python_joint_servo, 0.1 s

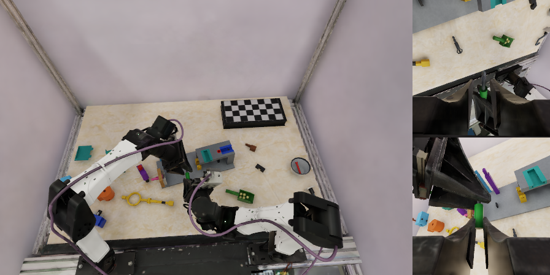R joints 73 80 33 34 57 40, 230 1 187, 95 26 -14, 16 -85 -49, 13. L joints -37 99 89 -53 18 -48, 272 8 194, 14 -50 -85, 7 -86 51, 30. Camera -131 -43 983, 56 -3 -83, -6 -100 0
right.servo_j([1.280, 1.391, 0.573, 0.592, 1.001, 0.700])
right.gripper.move(0.013)
left.servo_j([-0.644, 1.728, 1.553, -0.930, 0.307, -0.831])
left.gripper.move(0.030)

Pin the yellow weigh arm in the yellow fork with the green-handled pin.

right.servo_j([1.280, 1.388, 0.569, 0.565, 1.002, 0.703])
right.gripper.move(0.000)
left.servo_j([-0.639, 1.725, 1.558, -0.939, 0.309, -0.827])
